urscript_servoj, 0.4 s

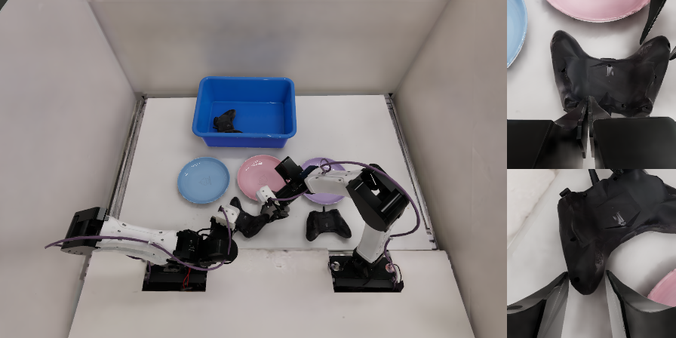R joints 43 104 54 -23 -59 -70, 156 16 38, -47 73 -49, 85 53 -2, 38. L joints -92 46 12 -16 -57 -44, 122 128 57, 83 -37 -42, -42 -91 -1, 2. Camera -175 39 967, 49 2 -87, 3 -100 -1
servoj([0.7535, 1.8142, 0.9417, -0.3943, -1.0282, -1.2151]) # right
rq_move(153) # right
servoj([-1.6006, 0.8015, 0.2088, -0.2862, -0.9966, -0.7650]) # left
rq_move(248) # left

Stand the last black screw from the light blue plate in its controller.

rq_move(159) # right
servoj([-1.5990, 0.8104, 0.2176, -0.2806, -0.9854, -0.7613]) # left
rq_move(255) # left
